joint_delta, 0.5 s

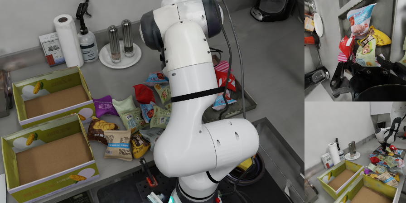R joints -8 50 -19 -105 -45 150 28, 534 -341 76, -15 -55 -82, 8 82 -56, 88. Camera -301 267 1103, 59 -25 -76, -40 -92 -1

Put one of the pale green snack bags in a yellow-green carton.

R501496500496501498498500
